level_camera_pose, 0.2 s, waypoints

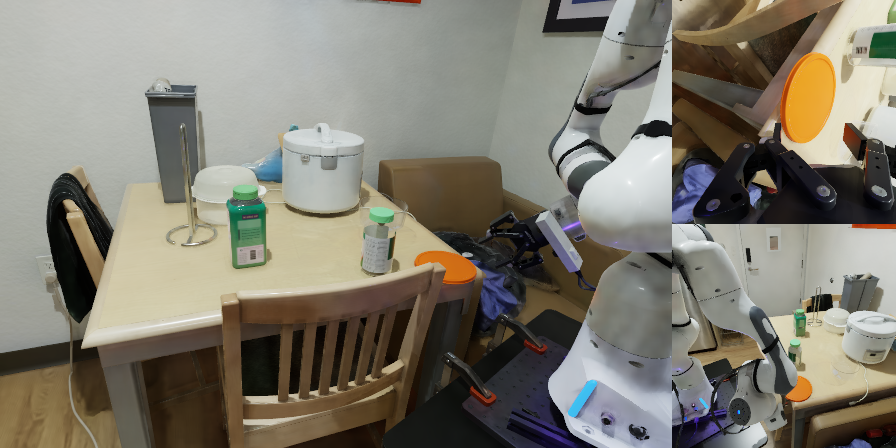R 404 450 872, -68 67 30, -63 -74 24, 70. Camera 516, 2 41 91, 100 -6 0
R601612468432567530437426524070

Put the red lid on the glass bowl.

R601614466430564531441424526070
